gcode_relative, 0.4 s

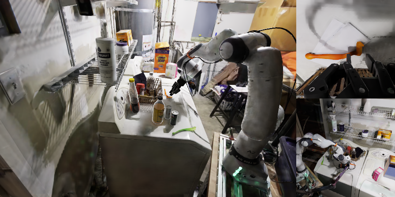R 511 -380 42, 48 19 -86, -42 91 -4, 32. Camera 265 658 630, 34 -78 -53, -90 -43 6

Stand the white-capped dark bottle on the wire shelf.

G91 G1 X23.0 Y5.3 Z73.2 A2.4 B-6.1 C-2.2 S58.9
